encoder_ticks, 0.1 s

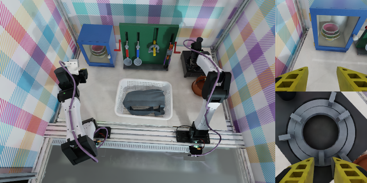R joints 2 115 91 -41 17 34, 480 -339 102, 41 -28 -87, -58 -81 -1, 26. L joints 24 48 43 -21 17 9, 296 385 251, 90 8 -42, 9 -100 0, 43. Camera -182 30 944, 46 2 -89, 5 -100 0
2073,3360,3087,1581,2244,2436,26,2324,2596,2542,1804,2245,2149,43

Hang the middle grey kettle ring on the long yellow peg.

2073,3360,3069,1608,2240,2421,26,2324,2596,2542,1804,2245,2149,44
